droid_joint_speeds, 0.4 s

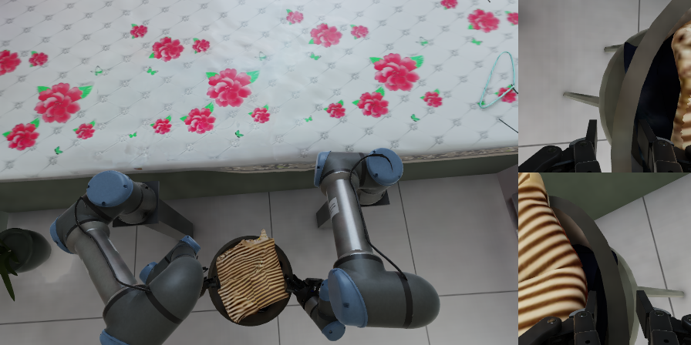R joints 83 -150 -116 -40 65 198, -304 -136 -272, 58 36 -73, -12 -85 -51, 37. L joints -227 -155 -135 22 112 -141, -284 202 -273, 24 -29 -93, 1 -95 30, 38. Camera -288 -22 1106, 32 -1 -95, -8 -100 -1

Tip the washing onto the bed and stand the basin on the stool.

[-0.01, -0.02, 0.00, 0.02, -0.01, -0.01, 0.57, 0.01, -0.04, 0.01, 0.03, 0.00, 0.01, 0.57]
